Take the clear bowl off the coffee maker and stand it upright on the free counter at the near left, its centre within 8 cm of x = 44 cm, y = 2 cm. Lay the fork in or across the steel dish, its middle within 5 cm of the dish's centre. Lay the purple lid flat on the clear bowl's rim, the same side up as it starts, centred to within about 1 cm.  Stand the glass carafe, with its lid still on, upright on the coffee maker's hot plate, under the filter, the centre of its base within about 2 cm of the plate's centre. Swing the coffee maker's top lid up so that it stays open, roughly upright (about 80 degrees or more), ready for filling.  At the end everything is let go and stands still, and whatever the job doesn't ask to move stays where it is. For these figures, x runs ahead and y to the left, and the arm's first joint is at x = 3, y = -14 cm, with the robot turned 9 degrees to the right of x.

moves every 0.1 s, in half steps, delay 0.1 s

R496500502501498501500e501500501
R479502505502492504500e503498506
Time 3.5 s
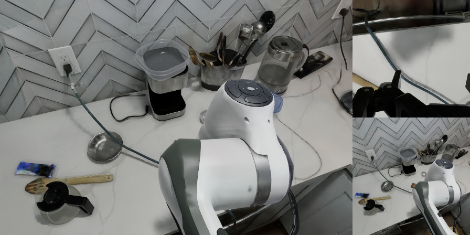C552 R512649307487599501403487480087e542584187

R455506511505482510500e506494511
R426510519508470518500e510490522
R398514526511460524500e513486531
R377516528514452529500e512480541
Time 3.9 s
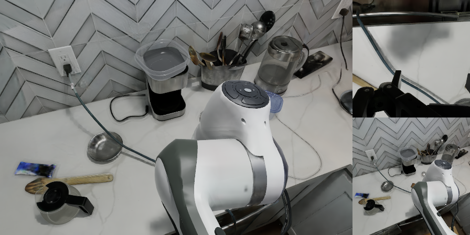C552 R506649308481598502406483472087e543583188

R360518529517446532500e512478549
R348518527520442534500e511476556
R340518524523440537500e510476560
R338518520527440538500e507474563
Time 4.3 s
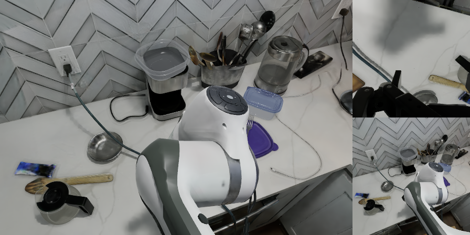C552 R486651311464593503421472446087e545581194

R341520517530442538500e504476566
R346524514533446535500e500476568
R355526511534452534500e495478568
R366532508535456530500e490480567
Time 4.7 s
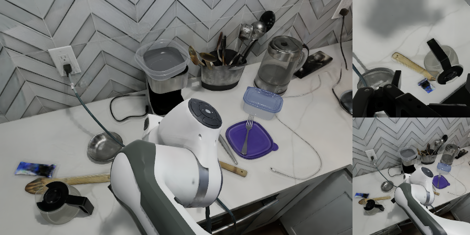C552 R462654312446584503446468422087e546578203

R380536504537462525500e487482564
R395542502538466521500e483484560
R411546500538472515500e481486556
R426550498536476511500e480488552
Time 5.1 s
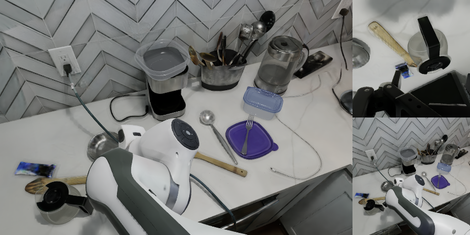C552 R444659312434575505467477408087e545575212

R440552494533480506500e478490548
R454552494530484503500e478492542
R464548495527486500500e479494535
R474542496523490499500e480496528
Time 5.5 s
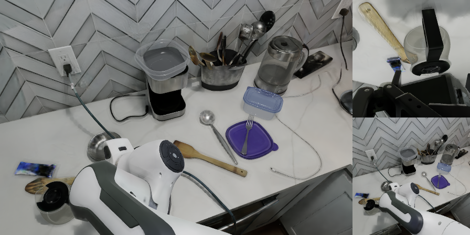C552 R435667310430571509477490403087e542574218

R481532497518492498500e483496522
R489522498514494497500e489498515
R493510502510496498500e495498509
R497504503508498500500
